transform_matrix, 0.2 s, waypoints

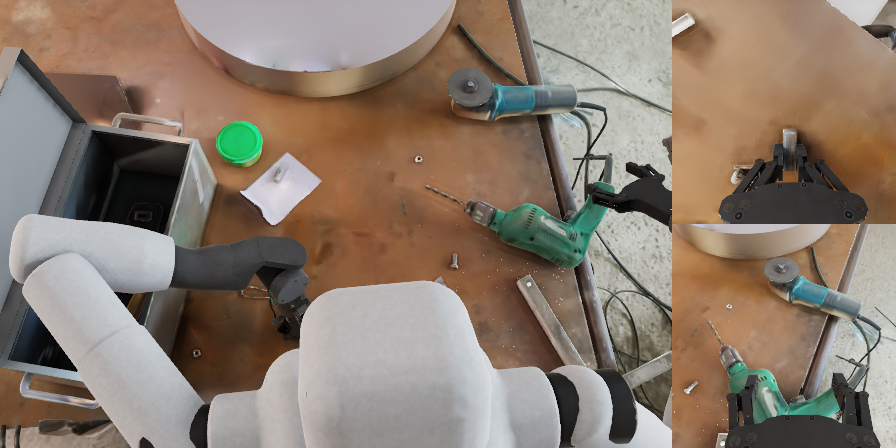R 359 -431 253, 74 31 -59, 40 -92 2, 72. L 203 98 13, -15 -9 -98, -52 85 0, 12. Camera -38 47 1151, 37 -2 -93, -9 -100 -1
right matrix: 0.538 0.398 0.743 0.359 0.249 -0.917 0.310 -0.431 0.805 0.019 -0.593 0.253; gripper: 0.072
left matrix: -0.838 -0.525 -0.150 0.203 -0.517 0.851 -0.090 0.098 0.175 0.002 -0.985 0.013; gripper: 0.012

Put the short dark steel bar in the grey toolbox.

left matrix: -0.839 -0.523 -0.150 0.203 -0.516 0.852 -0.090 0.098 0.175 0.002 -0.985 0.017; gripper: 0.000
